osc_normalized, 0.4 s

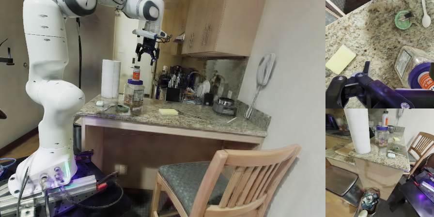R 520 101 309, -2 11 -99, -27 96 11, 87. Camera -202 -668 358, 75 60 -29, 65 -74 14

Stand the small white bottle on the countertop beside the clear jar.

[0.229, 0.577, 0.023, -0.082, -0.045, 0.130, -1.00]
